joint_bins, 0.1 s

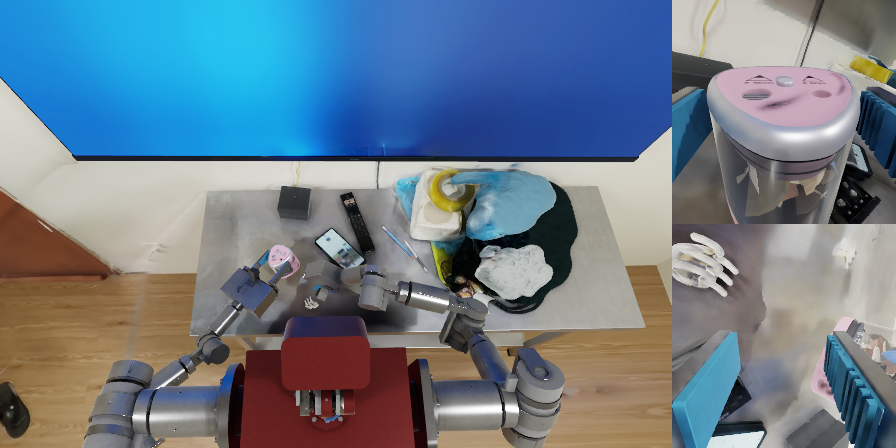R joints 143 -93 13 83 47 -62 94, 357 48 107, 17 56 -81, 21 78 58, 44. L joints -72 -71 135 -101 -39 -16 17, 423 148 128, 79 -61 -4, -56 -75 34, 72. Camera -36 -6 1311, 44 -2 -90, -2 -100 1

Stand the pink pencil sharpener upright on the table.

128 128 128 128 128 128 128 154 140 136 129 131 138 112 135 107
